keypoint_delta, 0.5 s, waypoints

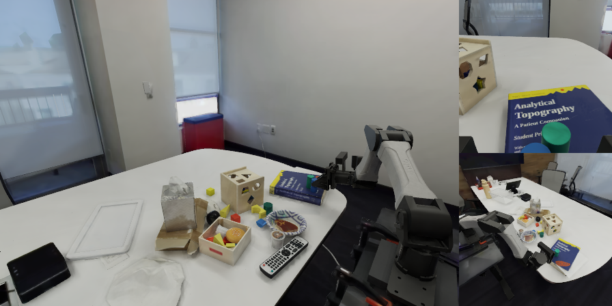R 375 515 951, -80 14 59, 59 1 80, 35. Camera 602, -1 36 93, 100 2 0

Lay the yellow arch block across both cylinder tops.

R500496499481501475519501527
